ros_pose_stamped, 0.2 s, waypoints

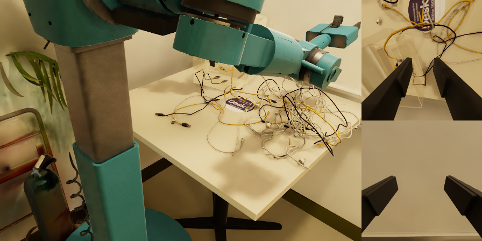R 897 -254 318, 99 -4 15, -6 -99 11, 71. L 601 111 156, 17 -7 -98, -98 5 -18, 32. Camera -332 -653 616, 59 61 -53, 72 -69 0
right_pose: {position: {x: 0.8972, y: -0.2538, z: 0.3184}, orientation: {x: 0.651, y: 0.022, z: 0.756, w: 0.057}}
right_gripper: {position: 0.0714}
left_pose: {position: {x: 0.6014, y: 0.1106, z: 0.1565}, orientation: {x: -0.685, y: 0.723, z: -0.084, w: 0.041}}
left_gripper: {position: 0.0318}

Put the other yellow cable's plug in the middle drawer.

right_pose: {position: {x: 0.8972, y: -0.2539, z: 0.3187}, orientation: {x: 0.651, y: 0.022, z: 0.756, w: 0.057}}
right_gripper: {position: 0.0719}
left_pose: {position: {x: 0.5479, y: 0.0877, z: 0.1167}, orientation: {x: -0.705, y: 0.705, z: -0.075, w: 0.030}}
left_gripper: {position: 0.0327}
